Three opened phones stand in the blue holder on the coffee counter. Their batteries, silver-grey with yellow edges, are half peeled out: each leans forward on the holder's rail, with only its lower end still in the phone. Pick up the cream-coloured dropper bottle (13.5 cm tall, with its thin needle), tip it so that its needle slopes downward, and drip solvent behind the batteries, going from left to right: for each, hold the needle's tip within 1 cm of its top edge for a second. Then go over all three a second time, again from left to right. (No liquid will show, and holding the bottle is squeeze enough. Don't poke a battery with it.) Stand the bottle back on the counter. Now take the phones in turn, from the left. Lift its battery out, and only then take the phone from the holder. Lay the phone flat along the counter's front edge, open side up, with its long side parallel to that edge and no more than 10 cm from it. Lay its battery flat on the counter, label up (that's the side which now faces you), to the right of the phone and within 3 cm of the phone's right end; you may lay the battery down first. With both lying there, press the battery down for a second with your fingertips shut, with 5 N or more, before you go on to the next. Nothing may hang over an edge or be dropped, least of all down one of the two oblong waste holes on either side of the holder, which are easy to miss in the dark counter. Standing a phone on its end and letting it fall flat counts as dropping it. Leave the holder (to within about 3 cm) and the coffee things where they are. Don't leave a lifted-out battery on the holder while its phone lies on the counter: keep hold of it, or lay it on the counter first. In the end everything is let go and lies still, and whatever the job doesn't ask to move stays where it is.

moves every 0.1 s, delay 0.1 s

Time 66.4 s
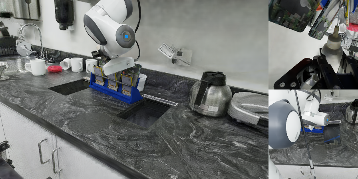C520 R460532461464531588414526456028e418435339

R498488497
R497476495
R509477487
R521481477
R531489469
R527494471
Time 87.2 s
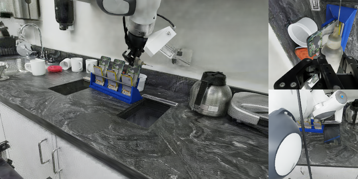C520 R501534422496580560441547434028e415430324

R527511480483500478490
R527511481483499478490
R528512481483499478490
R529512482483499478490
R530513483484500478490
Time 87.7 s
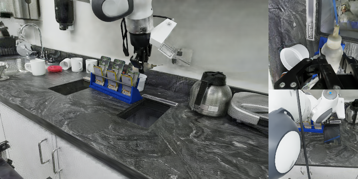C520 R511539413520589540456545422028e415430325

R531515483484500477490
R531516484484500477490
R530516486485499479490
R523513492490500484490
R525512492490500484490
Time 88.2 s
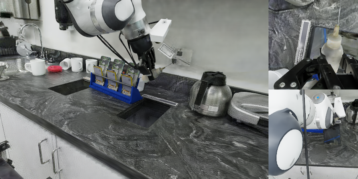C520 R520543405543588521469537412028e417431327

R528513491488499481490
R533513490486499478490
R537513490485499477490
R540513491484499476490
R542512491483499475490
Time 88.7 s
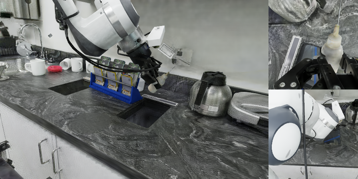C520 R527549398561579508478527406028e418434334

R543511491483499473490
R543510492483499473490
R543509493483498473490
R543510493483498473490
R543511494484497473490
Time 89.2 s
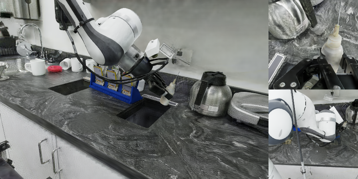C520 R537555390580560493484510402028e418440349

R536515497487497477490
R530518503491496482490
R523518507494496486490
R519512510496496490490
R515509511498497493490
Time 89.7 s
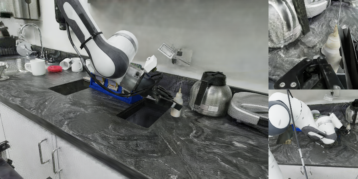C520 R544563385590541486486498401028e418450362

R513507512499497495490
R512507511500497496490
R511508510501497496490
R511508510501497496490
R511509509501497497490
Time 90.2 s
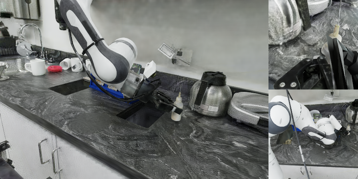C520 R545566385591538486486497401028e418455366

R511509509501498497490
R511506509501498497490
R511503509501498497490
R511501509501498497490
R510500509501498497490
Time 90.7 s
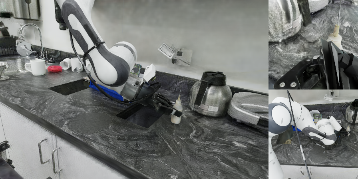C520 R545569386591538486486497401028e419457368

R510500508501498497490
R510500508501498497490
R509501507500498498490
R506501505
R503501503
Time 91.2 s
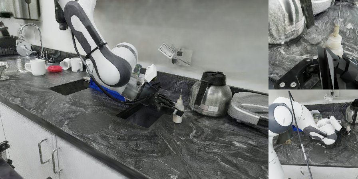C520 R547569387592536487487497401028e420458368

hold
hold
hold
hold
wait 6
R499499499500500500540
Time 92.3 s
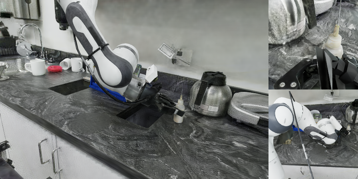C520 R548569388593536488488497401028e420458369

R499499499500500500540
R499499499500500500540
R498499499500500500540
R498498499500500500540
R497498499500500500534
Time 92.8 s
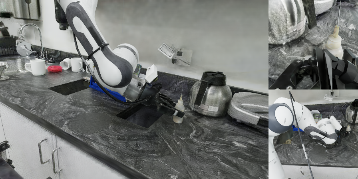C520 R548569388593536488488497401057e420458368

R484487501500500500526
R470477502500500500517
R458467503500500500508
R450462502
R461471497
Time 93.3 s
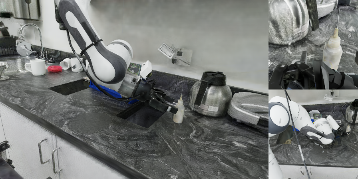C520 R542564391594534490490498401088e416454366

R474482492500502503500
R487492489499503503500
R495496489499503503500
R497497492499503502500
R498497494499503502500
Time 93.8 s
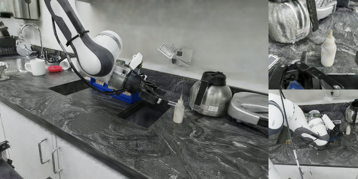C520 R534559391593535490490499400088e412447360

R498497496
R499497497
R499498499
hold
hold
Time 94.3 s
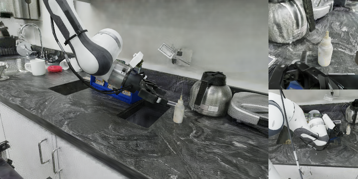C520 R534558389593536488488498401088e412445358

hold
hold
R490499506506504502500
R479496511512509504500
R470494517516512506500
R464492520519513507500
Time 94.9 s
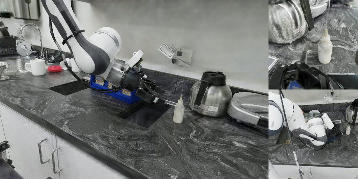C520 R531558391591539485482504402088e411444357

R463491519520514508500
R463491517520515508500
R464490515520515508500
R464490515520515508500
R464491516520516508500
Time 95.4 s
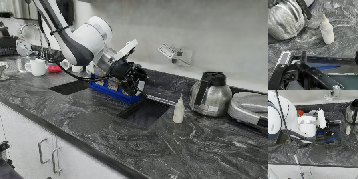C520 R518555399583552480462526411088e409439350

R464491516520516508500
R465491517521516507500
R465491518521517507500
R466492518521517506500
R466493519521518506500
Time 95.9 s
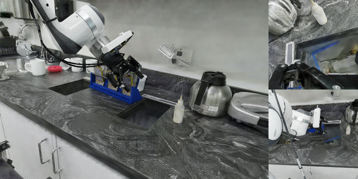C520 R504552405572567480442540429088e408434342

R467493520522518506500
R467494521522518506500
R469494522522518506500
R469494523521518506500
R470495524521519507500
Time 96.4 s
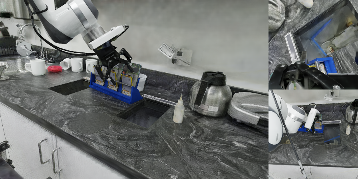C520 R492550413561578485426549454088e407432337

R470496526522519507500
R472496529522518506500
R473496531523518506500
R474497532523518506500
R474498532522519507500
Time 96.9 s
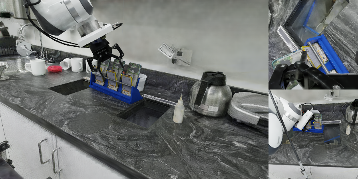C520 R480548422550587494414548484088e406431333

R474499532522519507500
R474500533522519507500
R475500534522519507500
R475501534522519507500
R475501534522518508500
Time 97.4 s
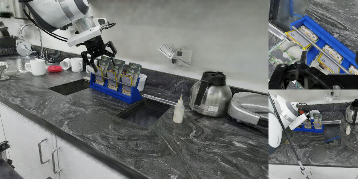C520 R469546434541591508409540515088e405430333

R475502534521518508500
R475503533521519508500
R475503534521519508500
R476504532520518508500
R480506529517516507500
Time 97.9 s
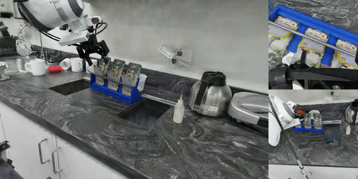C520 R459544446535590525412523542088e404430333

R484507526515514506500
R491509520510510504500
R493510518508509503500
R495510516507508502500
R495509516507507502500
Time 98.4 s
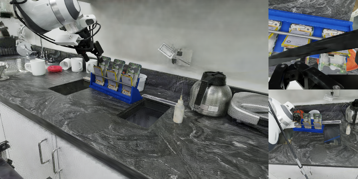C520 R453543452533588534417509555088e404431334

R496509516506507501500
R497509515506506501500
R497509515506506500500
R498509515506506500500
R500510513504505499500
